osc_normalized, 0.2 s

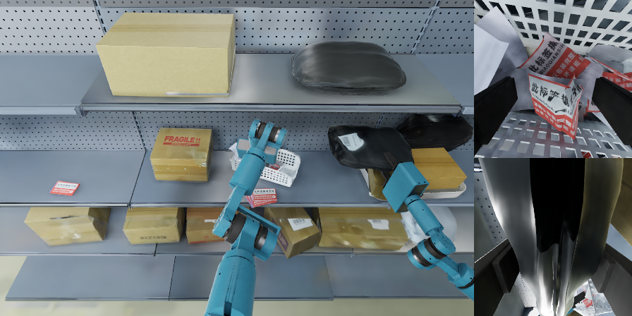R 716 -54 189, 96 27 -1, -1 0 -100, 49. L 789 364 54, 40 -5 -91, -12 -99 0, 71. Base. Camera 17 353 873, 69 9 -72, 13 -99 0

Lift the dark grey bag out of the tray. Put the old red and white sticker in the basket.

[0.000, 0.000, 0.000, 0.000, 0.000, 0.000, 0.81, 0.003, -0.004, -0.020, 0.001, 0.004, 0.000, -1.00, 0.000, 0.000, 0.000]
